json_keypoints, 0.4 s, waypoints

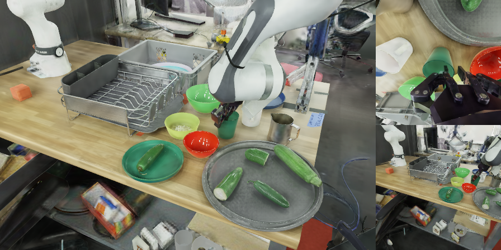R 642 -51 74, 33 4 -94, -40 91 -10, 31. Camera -47 369 602, 76 -33 -56, -40 -92 0
{"arm": {"points": [602.7, -55.9, 187.0, 652.4, -74.0, 76.4, 632.3, -27.8, 71.4]}}

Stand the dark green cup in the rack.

{"arm": {"points": [603.7, -55.8, 187.6, 653.4, -75.7, 77.3, 633.0, -30.0, 71.4]}}
